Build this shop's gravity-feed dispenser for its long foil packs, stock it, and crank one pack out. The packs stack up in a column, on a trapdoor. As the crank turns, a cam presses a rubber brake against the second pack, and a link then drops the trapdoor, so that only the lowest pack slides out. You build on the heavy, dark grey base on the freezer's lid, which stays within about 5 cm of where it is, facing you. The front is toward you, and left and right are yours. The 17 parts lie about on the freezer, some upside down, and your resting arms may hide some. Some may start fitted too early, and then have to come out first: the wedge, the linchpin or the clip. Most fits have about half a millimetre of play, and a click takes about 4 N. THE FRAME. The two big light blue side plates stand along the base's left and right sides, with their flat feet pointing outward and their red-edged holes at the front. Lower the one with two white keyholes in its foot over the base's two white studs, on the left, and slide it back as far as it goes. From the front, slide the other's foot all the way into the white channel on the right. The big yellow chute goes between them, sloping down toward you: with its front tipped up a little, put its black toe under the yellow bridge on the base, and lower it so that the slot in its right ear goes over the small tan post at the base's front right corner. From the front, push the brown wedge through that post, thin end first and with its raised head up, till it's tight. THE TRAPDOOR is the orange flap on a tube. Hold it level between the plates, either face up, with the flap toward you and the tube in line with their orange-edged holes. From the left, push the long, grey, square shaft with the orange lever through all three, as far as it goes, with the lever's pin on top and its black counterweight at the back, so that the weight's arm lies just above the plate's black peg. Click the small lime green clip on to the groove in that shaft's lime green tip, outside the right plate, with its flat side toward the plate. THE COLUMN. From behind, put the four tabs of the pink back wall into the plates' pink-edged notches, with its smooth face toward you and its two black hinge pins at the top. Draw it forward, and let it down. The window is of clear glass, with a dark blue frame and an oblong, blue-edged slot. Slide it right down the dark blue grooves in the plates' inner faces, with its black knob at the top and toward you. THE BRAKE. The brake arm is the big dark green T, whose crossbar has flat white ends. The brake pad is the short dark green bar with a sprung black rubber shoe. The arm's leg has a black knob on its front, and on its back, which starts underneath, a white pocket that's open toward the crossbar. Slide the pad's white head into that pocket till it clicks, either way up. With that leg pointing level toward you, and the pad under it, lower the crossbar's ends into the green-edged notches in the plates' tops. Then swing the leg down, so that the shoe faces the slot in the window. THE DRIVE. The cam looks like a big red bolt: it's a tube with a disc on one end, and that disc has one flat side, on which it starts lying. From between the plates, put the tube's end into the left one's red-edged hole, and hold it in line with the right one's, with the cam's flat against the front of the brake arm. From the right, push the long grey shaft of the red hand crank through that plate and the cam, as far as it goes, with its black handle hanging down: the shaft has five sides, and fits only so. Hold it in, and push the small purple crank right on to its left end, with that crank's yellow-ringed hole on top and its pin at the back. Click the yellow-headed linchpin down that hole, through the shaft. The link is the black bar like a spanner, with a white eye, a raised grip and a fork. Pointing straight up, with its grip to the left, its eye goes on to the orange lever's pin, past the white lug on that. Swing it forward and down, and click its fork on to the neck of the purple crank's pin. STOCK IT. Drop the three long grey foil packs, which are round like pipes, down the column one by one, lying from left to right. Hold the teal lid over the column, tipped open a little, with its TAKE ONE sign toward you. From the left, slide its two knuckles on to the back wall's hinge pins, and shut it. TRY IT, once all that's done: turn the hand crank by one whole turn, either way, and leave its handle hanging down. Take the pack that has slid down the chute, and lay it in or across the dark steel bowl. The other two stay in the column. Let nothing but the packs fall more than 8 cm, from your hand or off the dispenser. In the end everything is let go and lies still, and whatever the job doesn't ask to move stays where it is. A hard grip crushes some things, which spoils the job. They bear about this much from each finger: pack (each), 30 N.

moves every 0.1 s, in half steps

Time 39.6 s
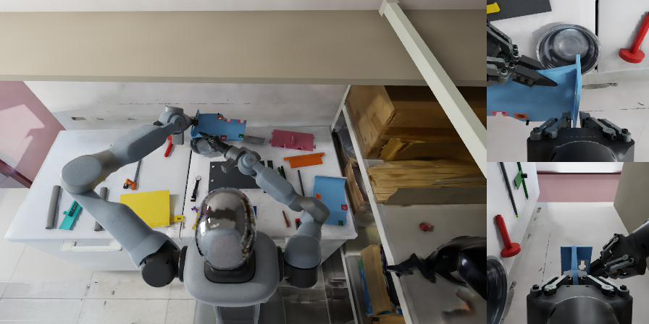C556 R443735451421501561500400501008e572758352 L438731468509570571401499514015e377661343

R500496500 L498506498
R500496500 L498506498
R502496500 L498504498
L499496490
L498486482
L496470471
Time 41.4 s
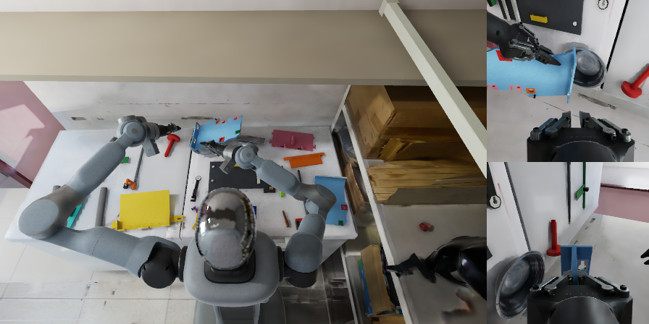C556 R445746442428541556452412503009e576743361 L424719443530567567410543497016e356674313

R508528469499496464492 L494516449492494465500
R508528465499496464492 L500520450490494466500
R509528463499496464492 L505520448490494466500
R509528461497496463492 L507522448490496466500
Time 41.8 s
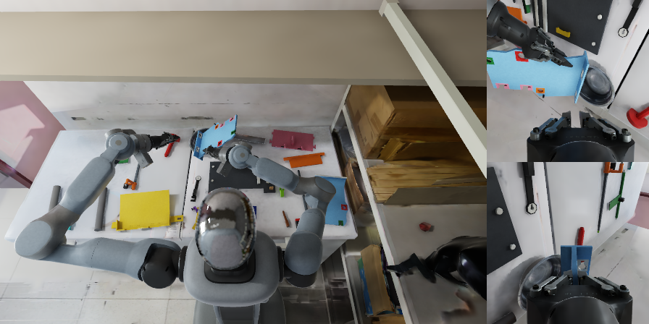C556 R448752435441560553430428503009e574735366 L424723432544563564424564490016e351688303

R511530461497496463492 L508524451490496466500
R513528463499496464492 L512522453490496466500
R515532462499496464492 L514520453488496466500
R515532460499496464492 L514520455488496466500
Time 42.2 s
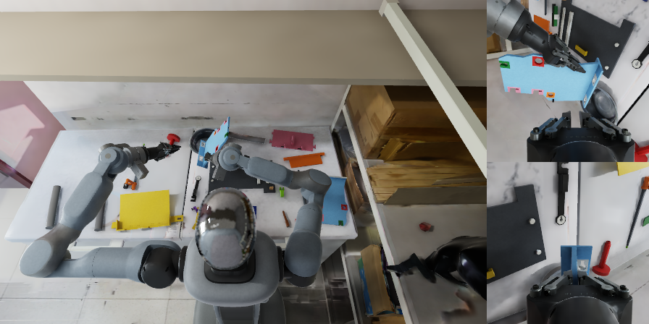C556 R452758427458575551414450503009e569726371 L426728422557555561443580482016e349703294

R517534460499496464492 L516520456490496466500
R519534462501496464492e470430527 L518522456490496466500
R521536462499496462492e468418526 L517522458488498466500
R526536467501498460492 L509514477493498479500
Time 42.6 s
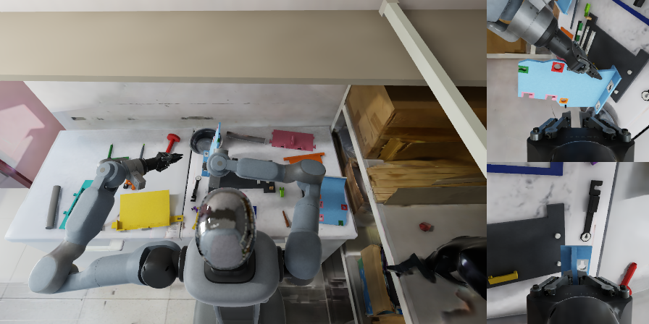C556 R456765418477584549403474500008e562715376 L429732414568545559463589474016e350716286

R524540469501498462492 L503508494497498494500
R523540475500498468492e456444515
R518534482502500472492e460432511
R519520496503502478492
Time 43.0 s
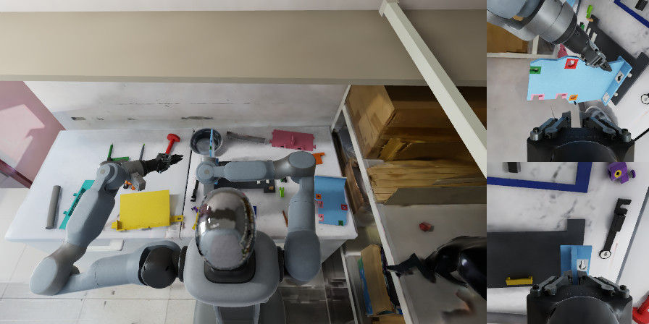C556 R459773412495587549400495498008e553705379 L429732413568544559465590473016e350717285

R513518496500500484492
R512520502501502492492e486462502
R508522503e492456501
R507518507
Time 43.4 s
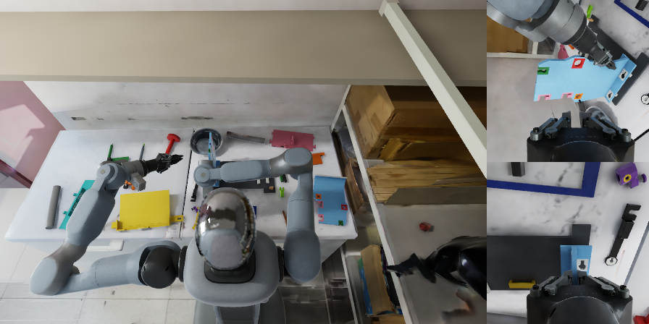C556 R460776412499587549400500498008e550698379 L429732413568544559465590473016e350717285

R506516503
R504514502e490466499
R504516502e488454498
R507510509
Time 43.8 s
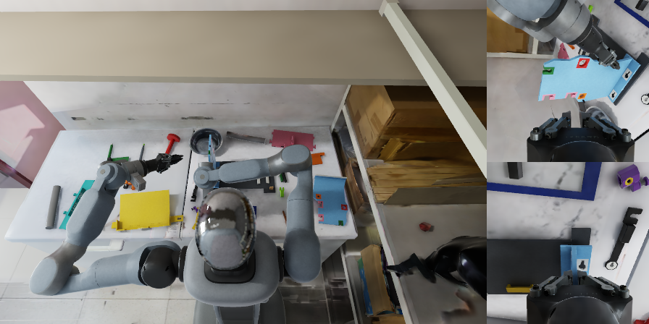C556 R460779411498587549400500498008e549693379 L429732413568544559465590473016e350717285

R507512505
R506510503e492484499
R504506502e494482499
R505500507
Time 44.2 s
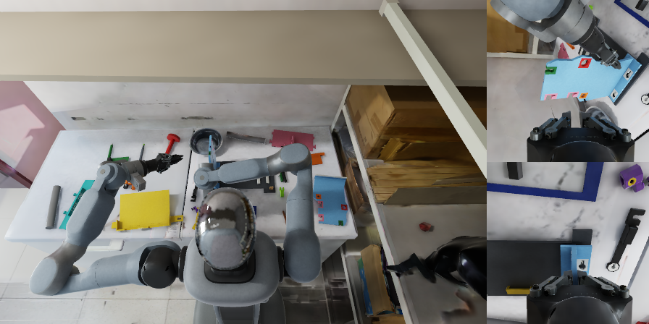C556 R460780411499587549400500498008e548691379 L429732413568544559465590473016e350717285

R505502505
R505502505
R504502502
hold
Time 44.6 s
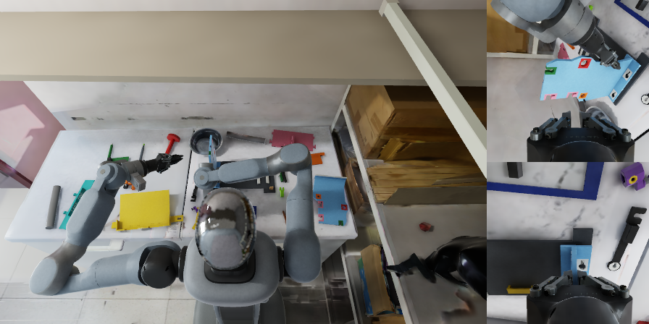C556 R460781412499587549400500498009e548691379 L429732413568544559465590473016e350717285

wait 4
R502504500
R502508500
R500510500
R500510500e492480497
R498510500e492476497
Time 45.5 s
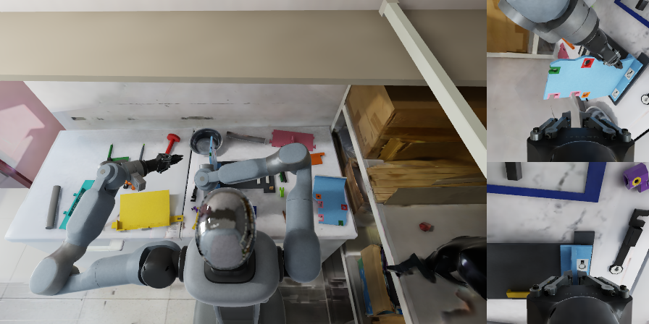C556 R461783412500587549400500499008e547690379 L429732413568544559465590473016e350717285

R502506502
R500508500
R500506500
R500506500
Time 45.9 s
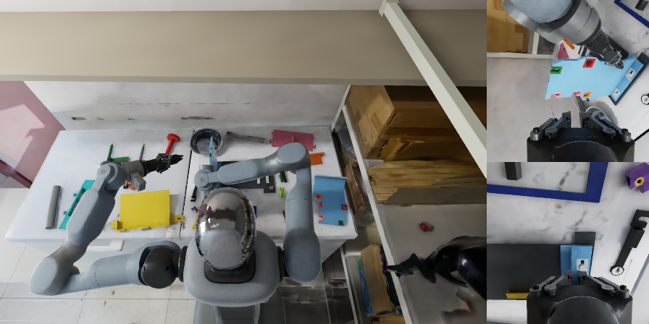C556 R461784412500587549400501498008e546689379 L429732413568544559465590473016e350717285

R500508502
R500506502e496490499
Re496488498
hold
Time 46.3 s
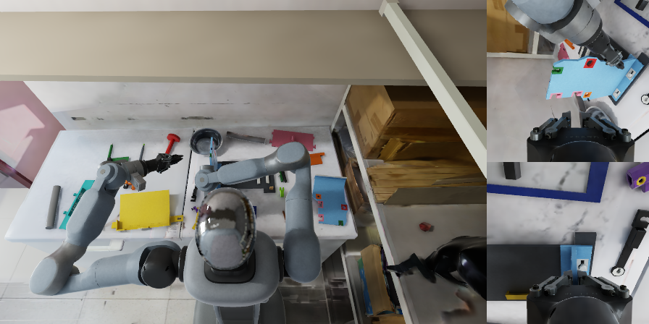C556 R461785412500587549400501499008e546688379 L429732413568544559465590473016e350717285

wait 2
R500500502
R501500506
R501500508
R501500508
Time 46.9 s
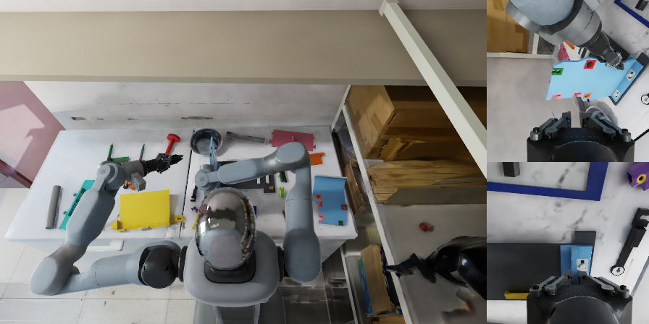C556 R461785413500587549400500498008e546688379 L429732413568544559465590473016e350717285

R501500508
R501500508
R501500508
R501500508
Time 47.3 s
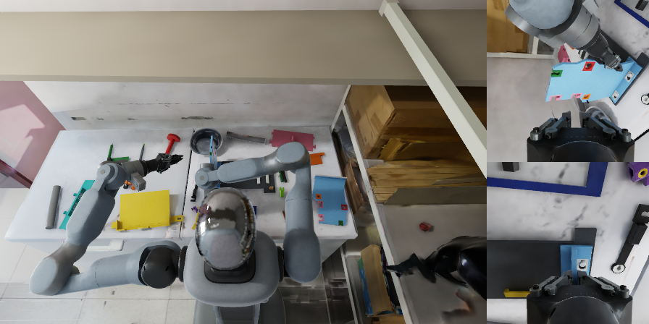C556 R461785415500587549400500498008e546688379 L429732413568544559465590473016e350717285

R501500508
R501500506
R501500506
R501500508
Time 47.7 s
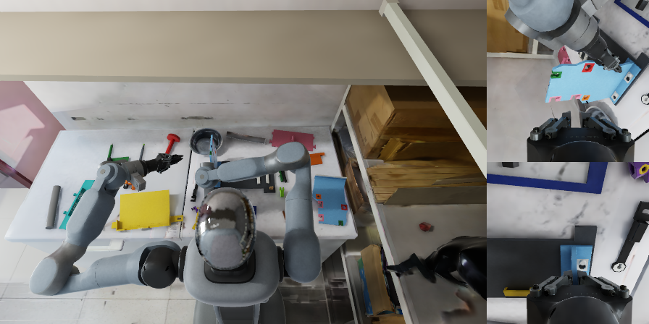C556 R461785415500587549400501498008e546688379 L429732413568544559465590473016e350717285

R501500506
R499500506
R499500506
R501500506
R501500506
R501500506
R501500506
R501500506
R499500506500500500514
R499500506500500500512
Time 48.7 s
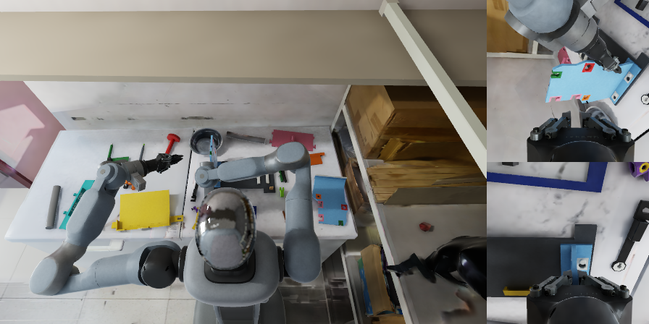C556 R461784416500587549400501498013e546688379 L429732413568544559465590473016e350717285

R501500504500500500509
R501502496
R501502496
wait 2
R501492492
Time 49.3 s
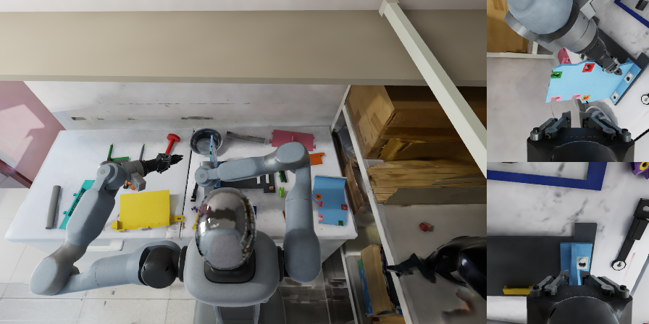C556 R460784416500587549400501498019e546688378 L429732413568544559465590473016e350717285

R502484484
R501468480
R499458478
R499454478
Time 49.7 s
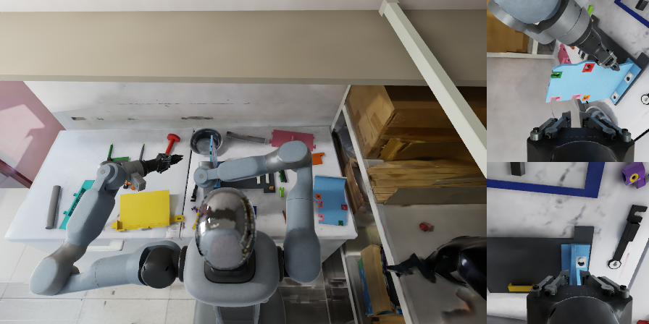C556 R461778412500587549400501498019e547684378 L429732413568544559465590473016e350717285

R501456476
R522472472498504500500e511462489
R540486471496508499500e522462489
R559490477498512500508
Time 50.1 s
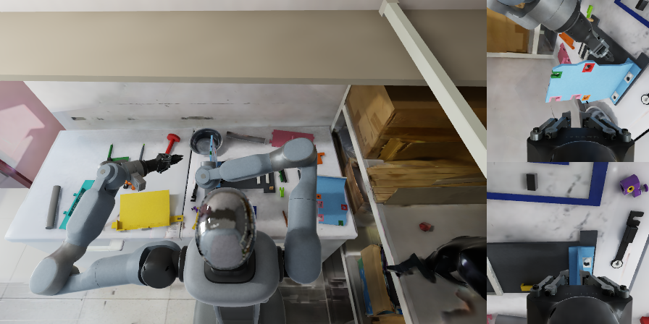C556 R466773407501588547400500502020e550678376 L429732413568544559465590473016e350717285

R567490480496516499508
R569490481496516498505
R568486490498518498500e535458478
R569484499496520499500e533450476
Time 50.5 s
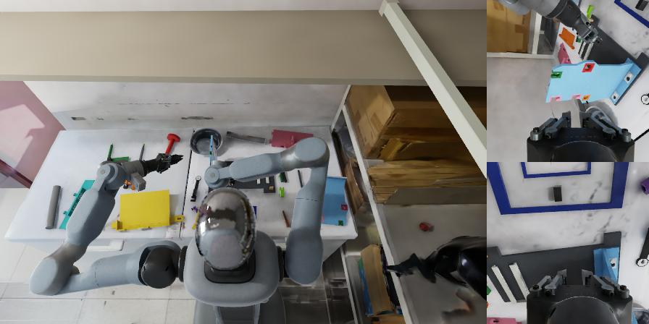C556 R480771403508590543401501515026e559673373 L429732413568544559465590473016e350717285

R571480509498520498500
R571484513500522498500
R569486513498524498500
R569486513498524498500e524458473
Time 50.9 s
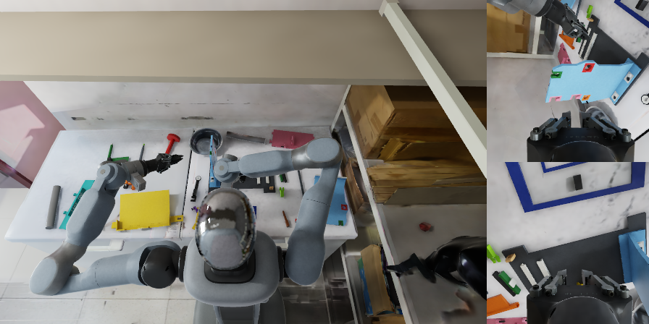C556 R494768405516590540405503531026e567669369 L429732413568544559465590473016e350717285

R570484517500524498500e520450470
R572480523502524496500
R570486519500526498500
R570488519500526498500e519470474
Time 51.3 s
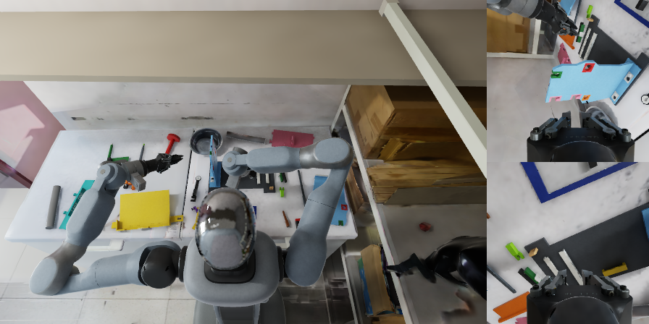C556 R509765408524590536412504547026e572662364 L429732413568544559465590473016e350717285

R572488519500526498500e516462470
R570486523502524498500
R570490521500526500500
R573492515500526498500e515476476
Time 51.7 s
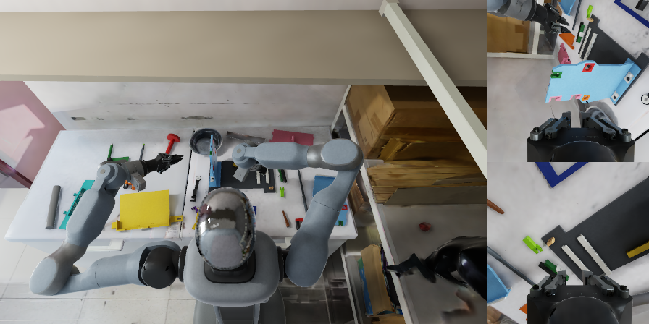C556 R523763412530590531422505562026e577658359 L429732413568544559465590473016e350717285

R570492517502526498500e507468475
R570490519502526498500
R572494517502526498500
R573496513502526498500
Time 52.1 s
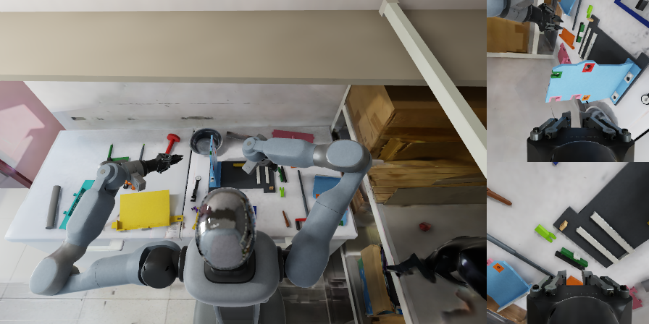C556 R537762415536589526434505575026e580655355 L429732413568544559465590473016e350717285

R571498511502526500500e509480479
R573500511502526500500e503476478
R573496515504524497500
R571502511504526499500
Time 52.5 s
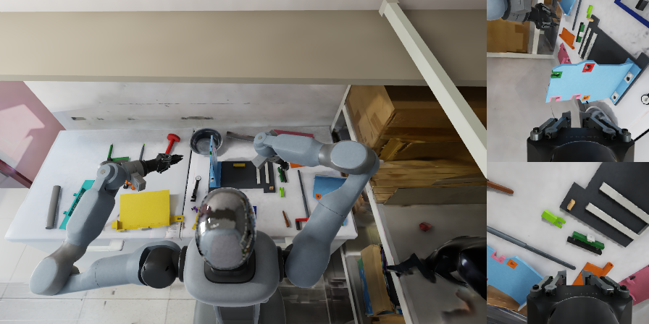C556 R552763417541589521449504586026e582652351 L429732413568544559465590473016e350717285

R573504509504526501500
R572506507502526500500e505492489
R570508507502526498500e499488492
R573504511506524497500
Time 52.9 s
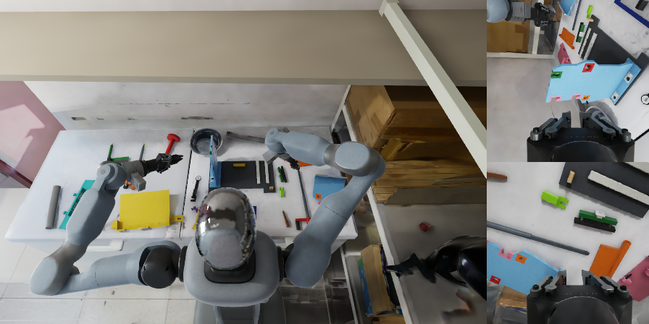C556 R566764418544589515465502594026e585652349 L429732413568544559465590473016e350717285

R570508507504524499500
R570510503504526499500
R570514503506526499500e507500495
R568516501504524499500e505498495
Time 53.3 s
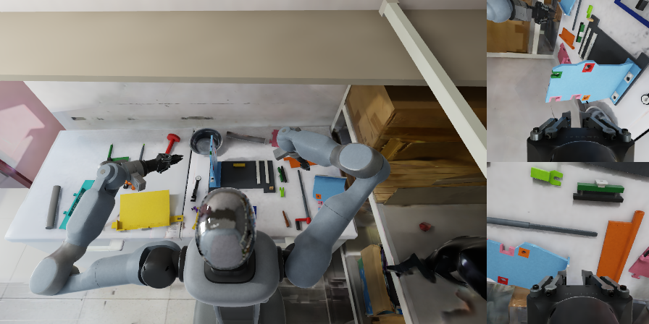C556 R580767419547588509482499598026e588654348 L429732413568544559465590473016e350717285

R572512501504524499500
R570516501506526499500
R567520496506524499500
R538512499502514500500
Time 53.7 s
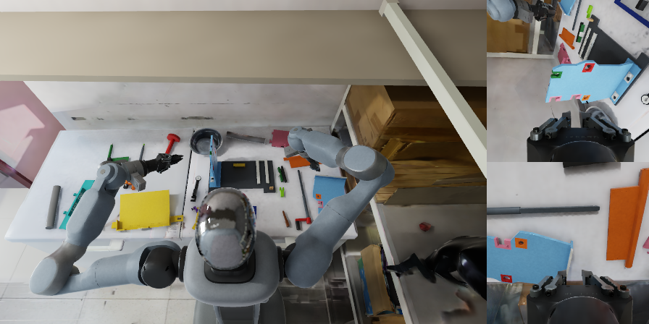C556 R593770419548587505498495600026e591656347 L429732413568544559465590473016e350717285

R531512498502512500500e492494503
R531514496502512498500e489492505
R535510496502510496500
R526508499502508498500
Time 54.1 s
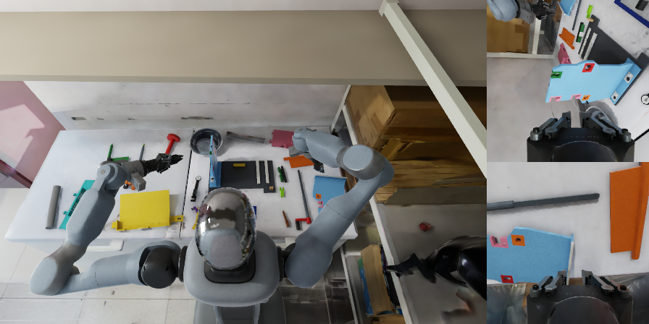C556 R598772418549587503505494600026e590656348 L429732413568544559465590473016e350717285

R523510495502508500500
R519508496502508500500e487492504
R516506498500506498500e481486508
R518500502501504496500
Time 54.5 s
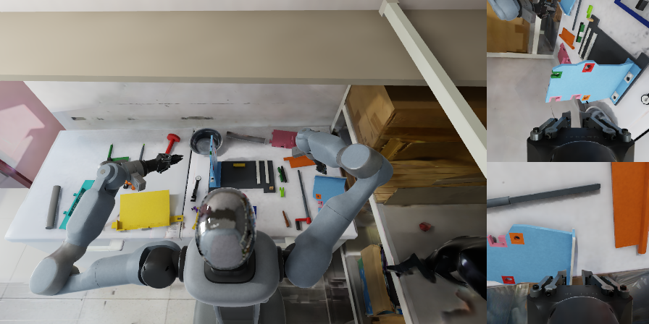C556 R602774418549587501510493599026e589655348 L429732413568544559465590473016e350717285

R514504500
R514506498502504500500
R510504497e485490504
R504502499e481488506
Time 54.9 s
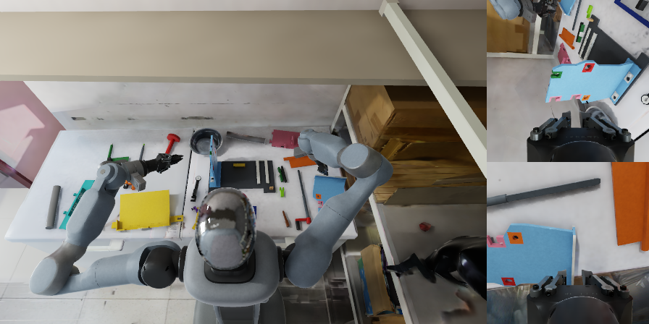C556 R604776417549587501512492599026e589655348 L429732413568544559465590473016e350717285

R503494504
R502496502
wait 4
R514526500500502498500
R526552499
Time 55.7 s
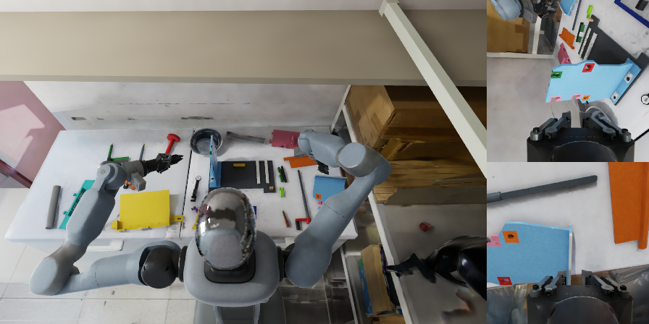C556 R605778418550587502512491599026e588655349 L429732413568544559465590473016e350717285

R523546495
R521534497e488508517
R520534503e484506518
R519528496
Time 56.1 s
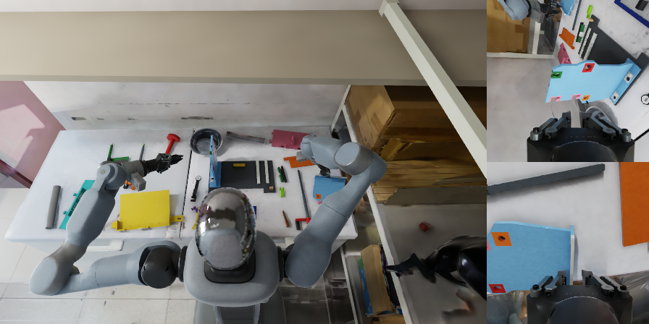C556 R609785418550587501512491599026e587658352 L429732413568544559465590473016e350717285

R513520496
R504510499
R502504498e489498507
R500502498500500500474e489496507
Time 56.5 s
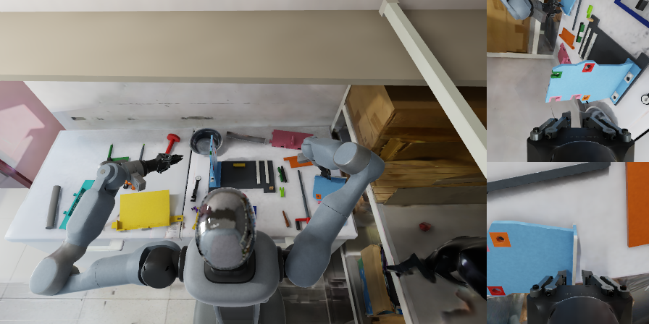C556 R611788417550587501513492599026e587659353 L429732413568544559465590473016e350717285

R502498502500500498474
R500500500500500500485
hold
R500500500500500500495
R500502500500500500495
R500498500
R500492500
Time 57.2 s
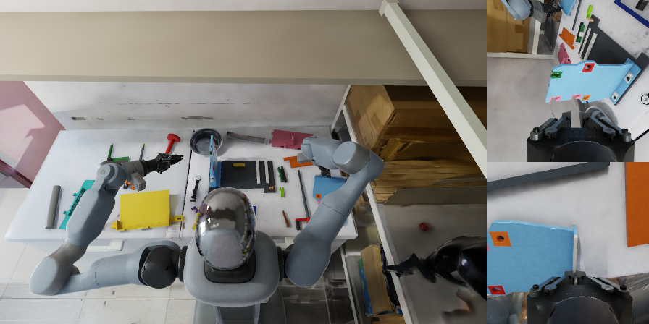C556 R611787417550586501512492599005e585658354 L429732413568544559465590473016e350717285

R500480500
R500470500e472470496
R500466502e466464498
R501462504
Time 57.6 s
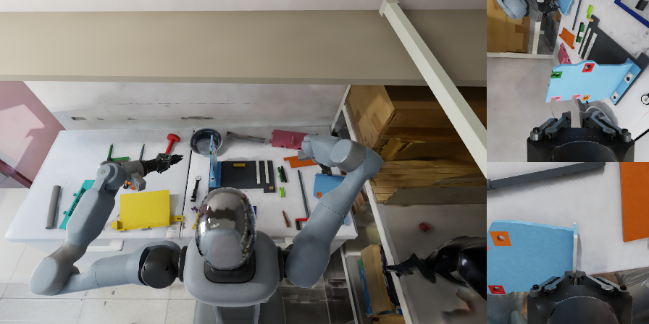C556 R610783417550587501512492599005e582654353 L429732413568544559465590473016e350717285

R502478502
R500492498
hold
hold
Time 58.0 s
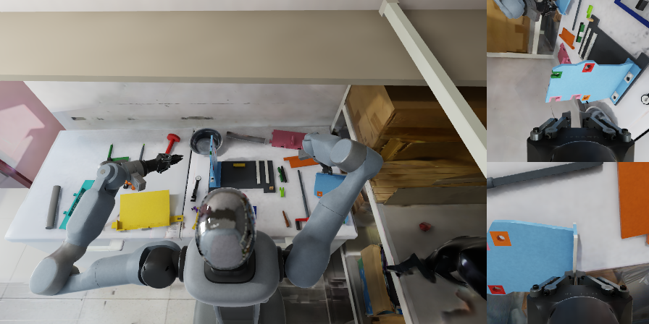C556 R611780417550587501512492599005e582653352 L429732413568544559465590473016e350717285

hold
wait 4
L510492501507502505500
L520484503515504510500
L534472502522508515515
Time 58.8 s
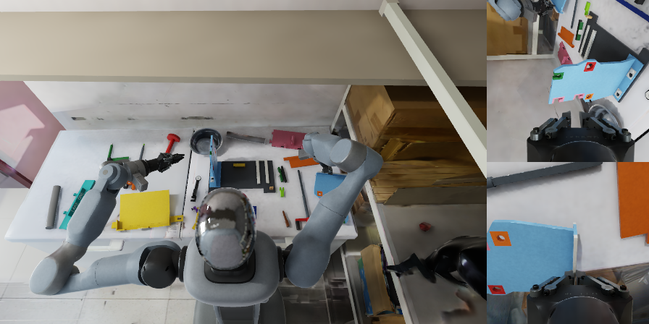C556 R611780417550586501512492599005e581652352 L432730414567543561460590481018e350717285

Re470490510 L542464501526510519515
R489486507503500508495e478478495 L547462498528512520510
R482468516508500513495 L547462498530512520500
R465456518513502524495 L545464498528510520500
